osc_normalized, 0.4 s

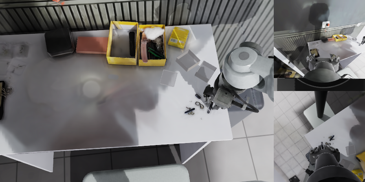R 386 -269 11, 0 0 -100, 52 86 0, 18. L 297 449 200, 75 -32 -58, -38 -93 2, 89. Camera 112 4 915, 36 -3 -93, -9 -100 0

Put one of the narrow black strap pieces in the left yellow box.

[0.005, -0.004, 0.016, -0.001, -0.004, 0.001, 1.00, 0.000, 0.000, 0.000, 0.000, 0.000, 0.000, -1.00]
